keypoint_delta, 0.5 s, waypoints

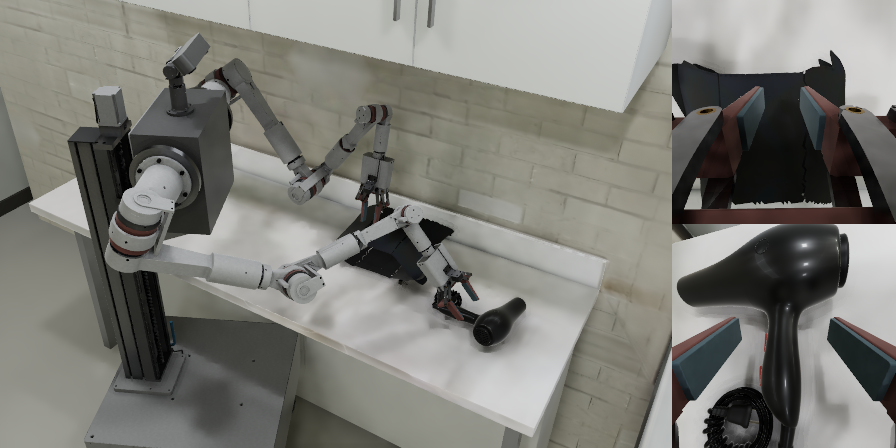R 354 1227 1388, 58 76 -31, -61 15 -78, 73. L 99 1116 1659, -11 98 -18, -86 0 51, 33. Camera 1290, 0 56 83, 100 0 0

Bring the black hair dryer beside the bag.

R519529493491502487509497512 L500500500496500502504500497
